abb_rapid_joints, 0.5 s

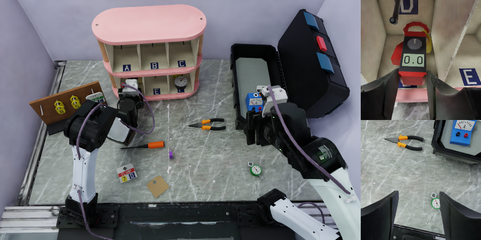R joints 28 44 65 -59 13 10, 202 -231 283, 80 16 -58, 20 -98 0, 54. L joints -22 123 46 72 -24 -2, 499 182 78, 100 4 -4, 4 -100 1, 34. Camera -185 13 961, 52 -3 -85, -2 -100 2
T_ROB_R: MoveAbsJ [27.7,44.4,65.4,-59.5,13.5,9.7], vmax, fine, tool0;
T_ROB_R: g_MoveTo 54.1;
T_ROB_L: MoveAbsJ [-22.1,123.1,46.3,72.1,-23.9,-1.7], vmax, fine, tool0;
T_ROB_L: g_MoveTo 34.3;

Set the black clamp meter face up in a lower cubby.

T_ROB_R: g_MoveTo 54.3;
T_ROB_L: MoveAbsJ [-21.9,125.8,48.4,71.6,-27.9,-1.6], vmax, fine, tool0;
T_ROB_L: g_MoveTo 0.0;
